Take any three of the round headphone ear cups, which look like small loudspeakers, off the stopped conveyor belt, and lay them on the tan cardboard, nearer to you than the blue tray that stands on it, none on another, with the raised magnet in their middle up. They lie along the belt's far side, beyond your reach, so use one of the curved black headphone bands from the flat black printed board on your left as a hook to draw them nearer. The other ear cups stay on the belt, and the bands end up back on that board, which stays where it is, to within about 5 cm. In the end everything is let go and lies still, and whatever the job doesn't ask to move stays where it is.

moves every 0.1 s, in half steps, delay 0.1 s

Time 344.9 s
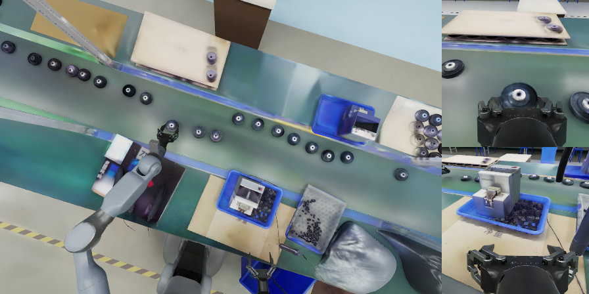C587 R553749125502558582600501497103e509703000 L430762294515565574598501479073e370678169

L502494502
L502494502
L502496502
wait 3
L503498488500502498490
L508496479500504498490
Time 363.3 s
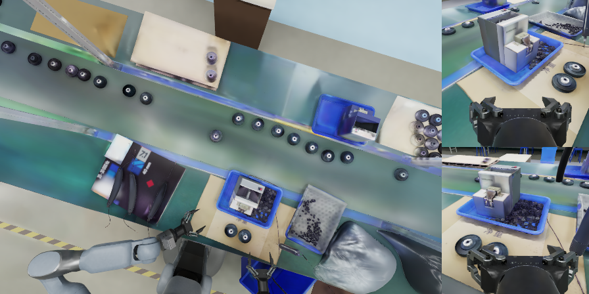C587 R553749125502558582600501497103e509703000 L478751170571565528538499407093e337682143

L509494640504466500500e537542526
L516500634502466500500
L513500636502466500500
L513498640502466500500
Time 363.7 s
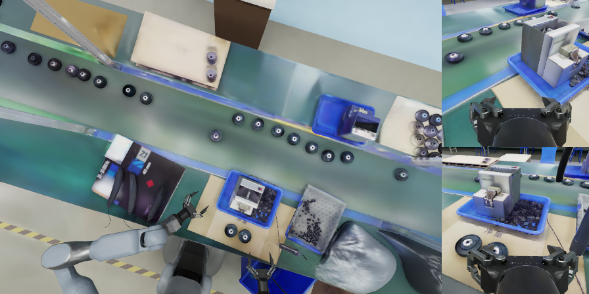C587 R553749125502558582600501497103e509703000 L480751196562565544558500419093e344688148

L513500640502466500500
L513502640502468500500
L513506640500468500500
L510510644500470500500
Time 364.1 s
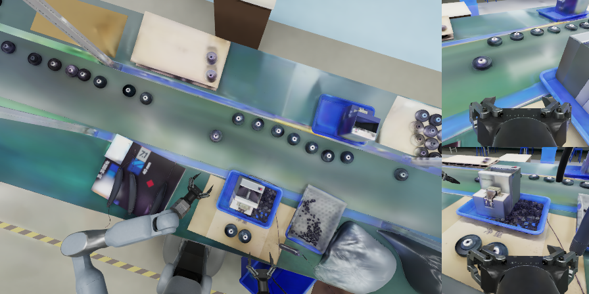C587 R553749125502558582600501497103e509703000 L483752223550565557575500434093e358694157

L510514644502470500500
L506520646502470500500
L509522642500474500500
L502518627500476500500
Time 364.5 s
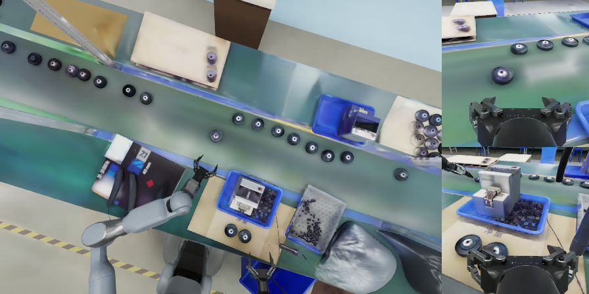C587 R553749125502558582600501497103e509703000 L488755250539564566586500449093e375698164

L498514610500478500500
L498510574500486500500
L495504550502490500500
L495500526
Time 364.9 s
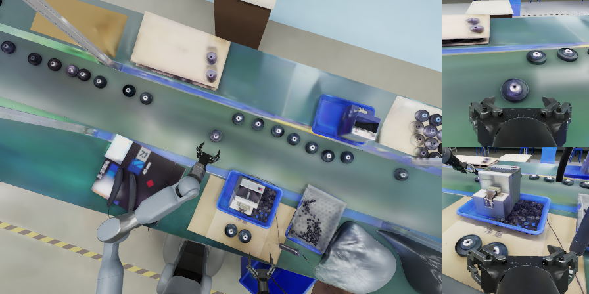C587 R553749125502558582600501497103e509703000 L489758267531564570591500459093e388698167

L501496508
L500494504
L500494504
L500494504
L502494504
L500496502
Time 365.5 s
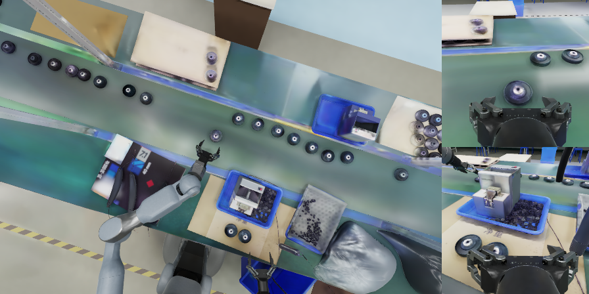C587 R553749125502558582600501497103e509703000 L488759269530564571592500461093e390698168

hold
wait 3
L503508506
L506516515
L511532527
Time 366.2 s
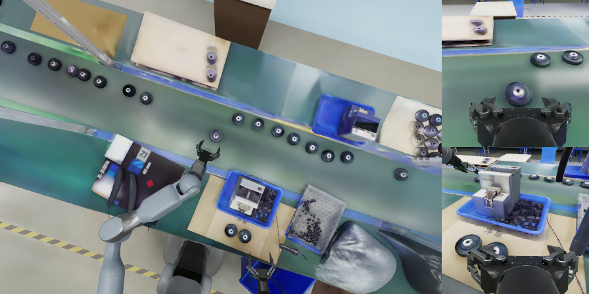C587 R553749125502558582600501497103e509703000 L489759270530564571592500461093e391698168

L512544538
L510550541
L505548543
L500538534
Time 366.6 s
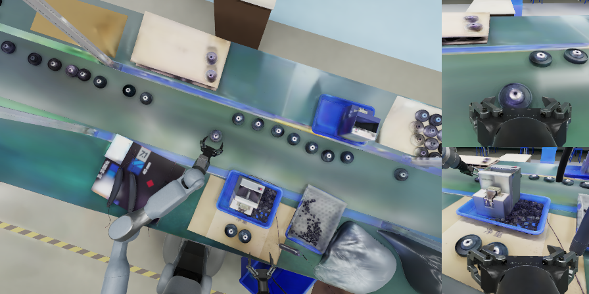C587 R553749125502558582600501497103e509703000 L493766277531564571592499460093e400699168

L495528526
L494516515498500502460
L495506506498500502460
L496500502500500502460
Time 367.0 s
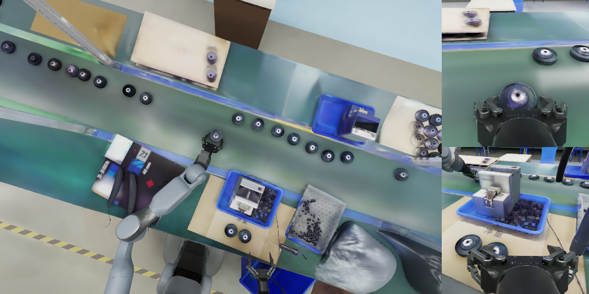C587 R553749125502558582600501497103e509703000 L494771281531564570592499461079e406699169

L498502500500500502460
L500502500500500502460
L498502500500500500460
L498492496
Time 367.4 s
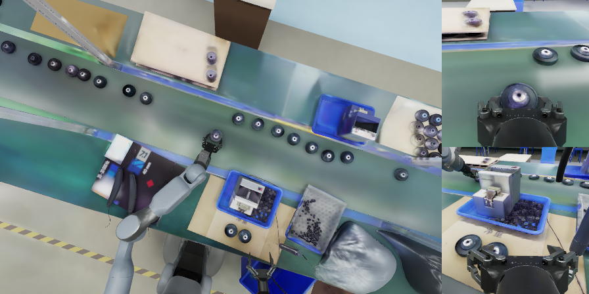C587 R553749125502558582600501497103e509703000 L494771281530565570592500461074e406699169

L499482492
L504464484
L506446481
L508450483
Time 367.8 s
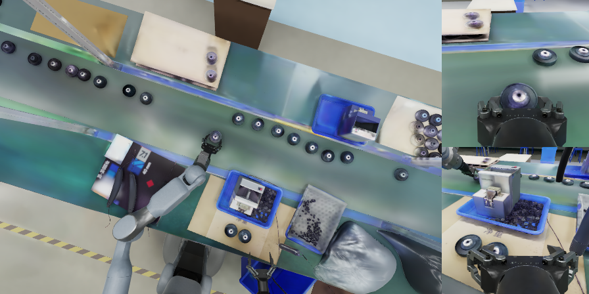C587 R553749125502558582600501497103e509703000 L493768279529565570592500461074e403698169

L507464487
L505484492e493486505
L502492500e499488506
hold
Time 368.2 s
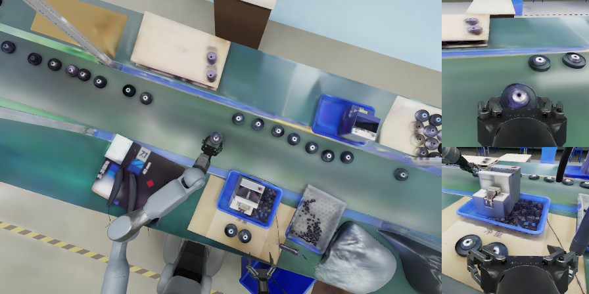C587 R553749125502558582600501497103e509703000 L494761277531565570592499460074e400696170

hold
hold
L497498490
L496496479502504502490
L496492447500510500490
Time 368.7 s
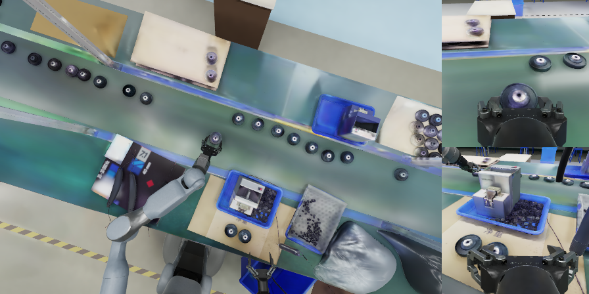C587 R553749125502558582600501497103e509703000 L493760277530565570592500461074e399696170

L492490423500514500490
L491486394500520500490
L496478373500524500490
L493478362498526500490
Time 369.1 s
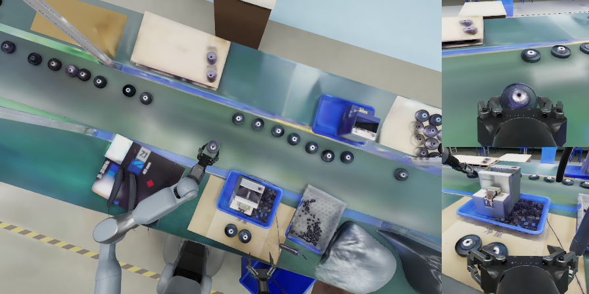C587 R553749125502558582600501497103e509703000 L489758261536564567588501452074e383696167

L495478359498526498490
L491480360500526498490
L491484360500528500490
L491486362500530500490
